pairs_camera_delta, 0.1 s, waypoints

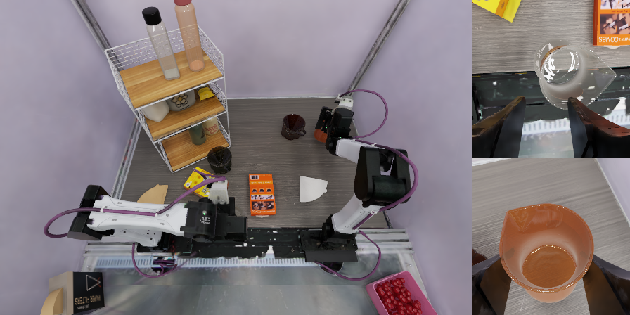R 413 -159 914, 29 -60 75, 96 22 -19, 68. L -46 200 691, 11 -7 99, 99 -2 -11, 44. Camera 855, -3 -49 -87

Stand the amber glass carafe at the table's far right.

R: position x=+8 y=-46 z=+23 rotation rx=+4.6 ry=-0.8 rz=-1.4 grip=-42 | L: position x=-5 y=-2 z=-4 rotation rx=+0.9 ry=-1.0 rz=+0.5 grip=+1
